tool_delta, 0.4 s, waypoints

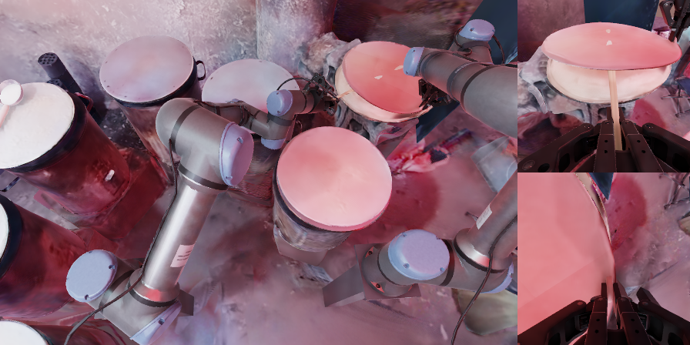R 600 862 732, 0 100 0, 53 0 -85, 9. L 278 863 754, 73 50 46, 53 0 -84, 7. Camera 1715, 0 88 47, 100 0 0

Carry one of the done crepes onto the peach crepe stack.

R505502503500500500492 L497504507500499500493
